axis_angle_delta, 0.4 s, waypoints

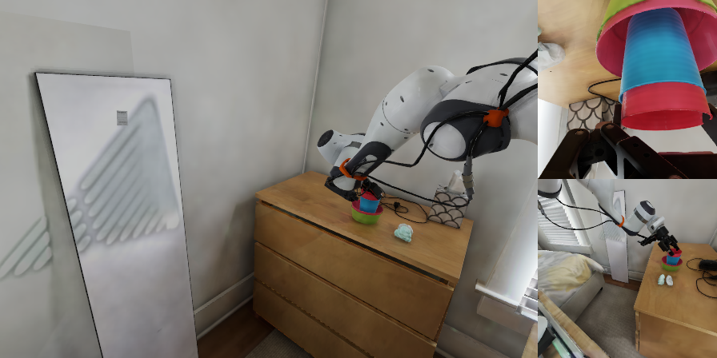R 649 -348 110, -20 -73 -66, 97 -26 0, 73. Camera 164 589 516, 71 -60 -36, -62 -78 7

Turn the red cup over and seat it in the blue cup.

position: 0.0 0.0 0.0; gripper: 8.8
